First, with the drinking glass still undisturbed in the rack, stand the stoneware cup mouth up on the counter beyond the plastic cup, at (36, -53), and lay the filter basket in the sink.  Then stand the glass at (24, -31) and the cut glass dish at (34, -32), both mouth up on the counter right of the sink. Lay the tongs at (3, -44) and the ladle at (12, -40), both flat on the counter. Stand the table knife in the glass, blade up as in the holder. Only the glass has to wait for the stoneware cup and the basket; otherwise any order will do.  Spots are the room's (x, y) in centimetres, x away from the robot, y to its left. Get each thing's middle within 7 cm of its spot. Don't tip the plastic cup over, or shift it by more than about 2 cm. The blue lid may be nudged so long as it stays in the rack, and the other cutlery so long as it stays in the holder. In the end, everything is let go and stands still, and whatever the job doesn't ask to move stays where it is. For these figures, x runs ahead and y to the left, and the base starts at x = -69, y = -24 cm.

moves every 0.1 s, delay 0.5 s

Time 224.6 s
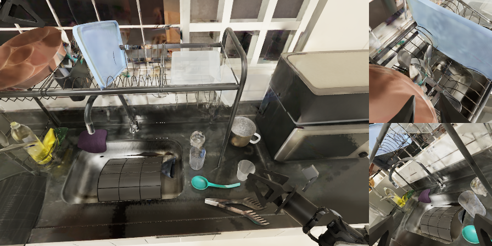C548 R552623313436506576561564546089e674575223 L407552385557573538566487426027e386493258 E500549

L508522514493506498500e514521533
L511522510496503500500e509513520
L508515505
L508507502
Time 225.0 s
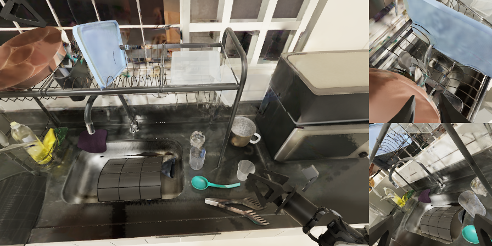C548 R552623313436506576561564546089e674575223 L406554389564573526558477422027e390497269 E500549

L508504502
L508504502
L508505501
L507504501
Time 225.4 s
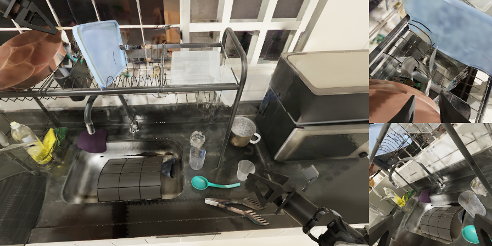C548 R552623313436506576561564546089e674575223 L409562393566573516553470421027e394504280 E500549

L507505501
L507505502
L506504501
L505502501
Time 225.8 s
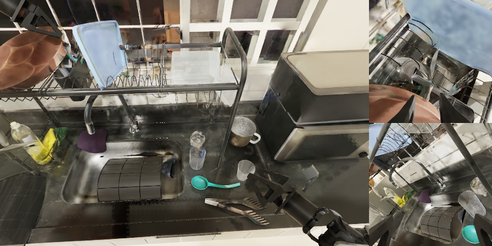C548 R552623313436506576561564546089e674575223 L410563394566574517554470421027e395504280 E500549

L503499501
L502498501
L502498500
L502499500
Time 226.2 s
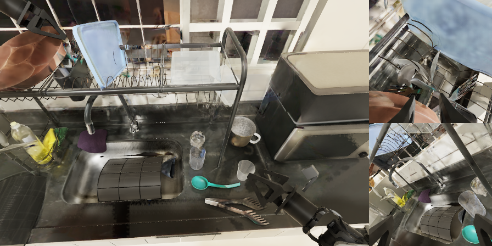C548 R552623313436506576561564546089e674575223 L412566395566574517554470421027e395504281 E500549

hold
hold
hold
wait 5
L500498500500500500495
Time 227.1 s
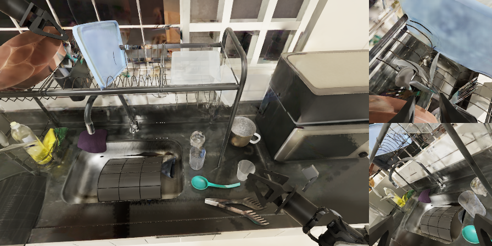C548 R552623313436506576561564546089e674575223 L413566395566573517553470421027e395504281 E500549

L500498500500500500495
L500498500500500500490
L500499500500500500490
L500498500500500500491
L500498500500500500493
L499499501500500500495
L499500501500500500495
L499501500500500500495
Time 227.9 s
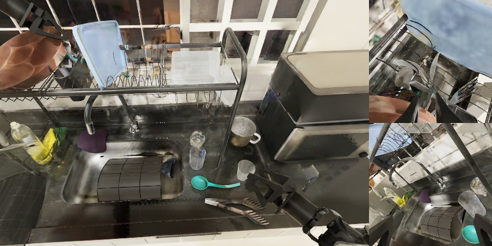C548 R552623313436506576561564546089e674575223 L413566395566573517553470421016e395504281 E500549

L499501500500500500495
L498500500500499500495
L499500501500499500495
L499500501500499500505
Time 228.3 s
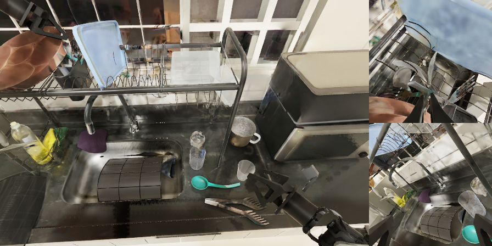C548 R552623313436506576561564546089e674575223 L413566395566573516552470420007e395504281 E500549

hold
hold
L499496502
L500492503
